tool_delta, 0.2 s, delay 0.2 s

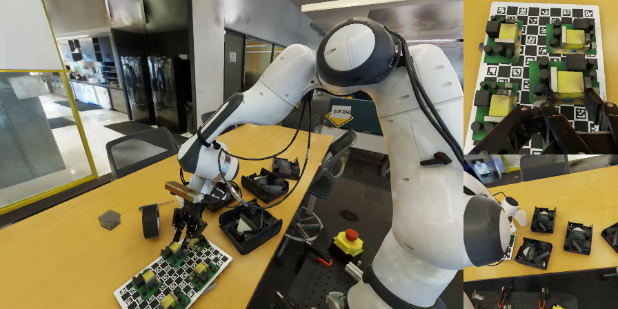R -146 519 428, -31 78 -54, -80 10 59, 35. Camera 603, 2 42 91, 100 -4 0

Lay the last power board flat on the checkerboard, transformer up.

R490516534494514503466
